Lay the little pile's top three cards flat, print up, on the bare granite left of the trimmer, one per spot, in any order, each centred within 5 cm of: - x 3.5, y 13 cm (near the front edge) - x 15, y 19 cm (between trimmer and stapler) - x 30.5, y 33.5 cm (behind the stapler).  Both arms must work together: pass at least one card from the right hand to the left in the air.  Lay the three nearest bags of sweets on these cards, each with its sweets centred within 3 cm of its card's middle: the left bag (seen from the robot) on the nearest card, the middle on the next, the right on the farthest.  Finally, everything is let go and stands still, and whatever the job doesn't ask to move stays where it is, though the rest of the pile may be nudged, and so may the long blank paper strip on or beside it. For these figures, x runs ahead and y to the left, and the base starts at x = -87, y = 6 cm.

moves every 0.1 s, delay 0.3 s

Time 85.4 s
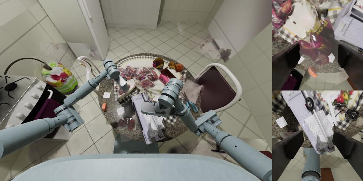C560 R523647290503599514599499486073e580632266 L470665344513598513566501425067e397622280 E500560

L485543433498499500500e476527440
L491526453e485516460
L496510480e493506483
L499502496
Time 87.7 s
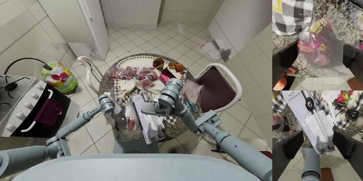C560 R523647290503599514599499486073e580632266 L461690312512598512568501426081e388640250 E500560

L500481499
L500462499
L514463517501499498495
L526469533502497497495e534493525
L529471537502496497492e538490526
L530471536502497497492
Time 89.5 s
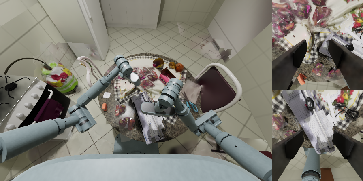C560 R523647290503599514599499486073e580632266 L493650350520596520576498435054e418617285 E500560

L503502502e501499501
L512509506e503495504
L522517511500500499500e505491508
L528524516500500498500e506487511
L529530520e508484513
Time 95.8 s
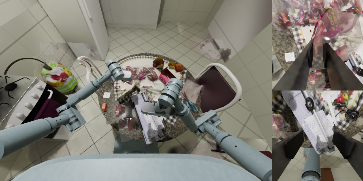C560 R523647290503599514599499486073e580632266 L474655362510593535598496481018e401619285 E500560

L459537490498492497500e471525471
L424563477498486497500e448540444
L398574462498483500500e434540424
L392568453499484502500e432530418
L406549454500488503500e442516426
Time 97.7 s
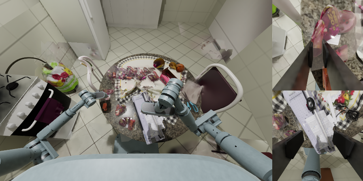C560 R525651294503599514599499486073e581636269 L420695344500593536599496512018e368639248 E500560

hold
L500501499500500500527
L500501500500500500527
L500501500500500500511
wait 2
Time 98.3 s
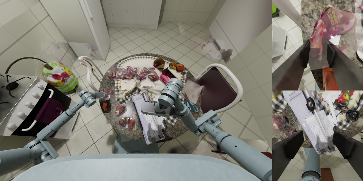C560 R525651294503599514599499486073e581636269 L420695344500593536599496512045e368639248 E500560

hold
L501480500
L500460500
L498460500493502499529
L493466498485503500529
L490466500484503501527
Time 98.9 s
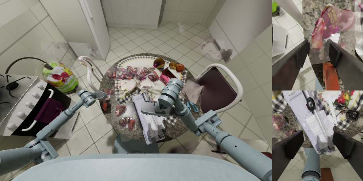C560 R525651294503599514599499486073e581636269 L420687343499594535599496512045e369638252 E500560

L490466500484504500515
L486468499484504500500
L483471497484503500500
L490484499492502500500
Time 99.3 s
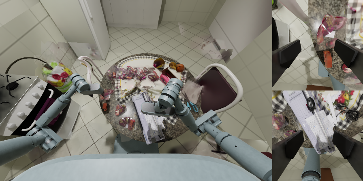C560 R525651294503599514599499486073e581636269 L416673340500599510600499506089e370631267 E500560

L499495503
hold
hold
hold
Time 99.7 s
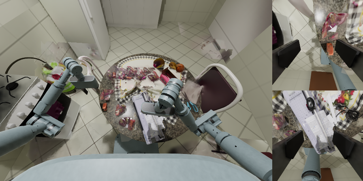C560 R525651294503599514599499486073e581636269 L412665341500600497600500503089e370625277 E500560

hold
hold
hold
hold
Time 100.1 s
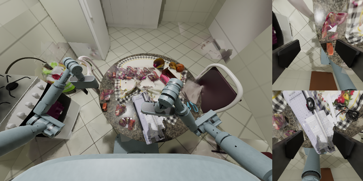C560 R525651294503599514599499486073e581636269 L412665341500600497600500503089e370625277 E500560

hold
hold
hold
hold
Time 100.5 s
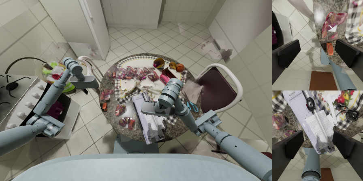C560 R525651294503599514599499486073e581636269 L412665341500600497600500503089e370625277 E500560

hold
hold
hold
hold
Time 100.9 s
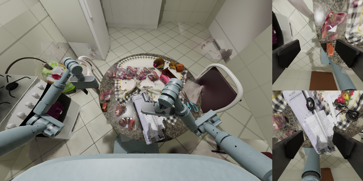C560 R525651294503599514599499486073e581636269 L412665341500600497600500503089e370625277 E500560

done
